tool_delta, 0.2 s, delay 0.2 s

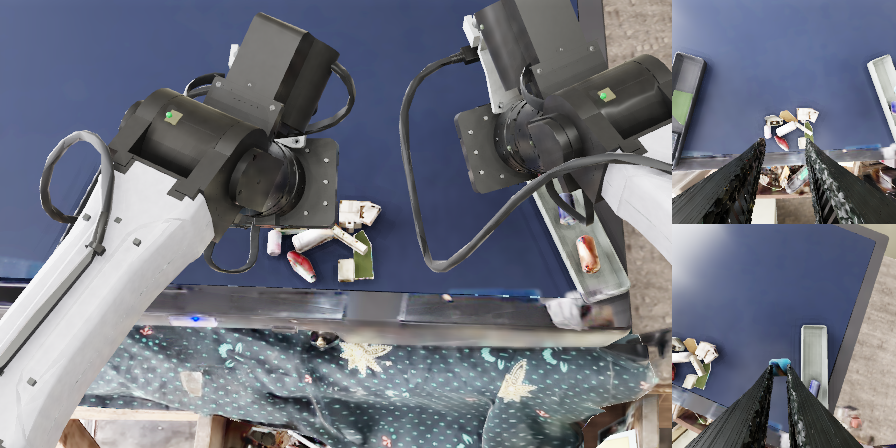R 104 745 505, -16 84 51, 96 0 29, 16. L -71 734 455, 12 89 44, 99 -9 -10, 45. Camera 940, -4 87 50, 100 5 0

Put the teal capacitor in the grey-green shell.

R511539503501503500496 L499535518505503493501
